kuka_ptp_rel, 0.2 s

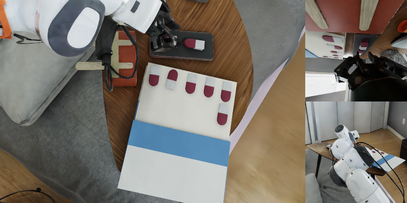R joints 4 47 -51 -85 8 145 47, 640 -517 22, 10 -62 -78, 98 18 -1, 40. Camera 299 -480 629, 27 0 -96, 10 -99 3

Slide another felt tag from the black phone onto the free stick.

PTP_REL {A1 -0.45, A2 -0.16, A3 0.72, A4 -0.32, A5 0.23, A6 0.58, A7 -0.70}
GRIP(39.8)
